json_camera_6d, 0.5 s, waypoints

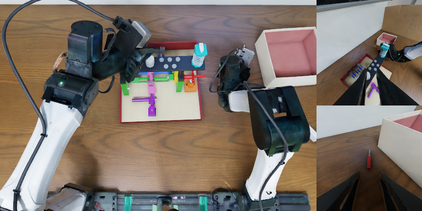R 289 -153 969, 40 -56 72, 89 44 -16, 44. L -28 -140 654, 69 -41 60, 64 73 -24, 21. Camera 900, 0 -32 -95
{"right": {"position": [0.289, -0.153, 0.969], "rotation": [0.227, -0.701, -0.676, 0.886, 0.437, -0.156], "gripper": 0.044}, "left": {"position": [-0.028, -0.140, 0.654], "rotation": [0.338, -0.555, -0.760, 0.642, 0.726, -0.245], "gripper": 0.021}}

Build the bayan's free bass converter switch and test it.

{"right": {"position": [0.307, -0.186, 1.002], "rotation": [0.227, -0.699, -0.678, 0.885, 0.438, -0.156], "gripper": 0.044}, "left": {"position": [-0.028, -0.139, 0.654], "rotation": [0.340, -0.556, -0.759, 0.643, 0.726, -0.244], "gripper": 0.022}}
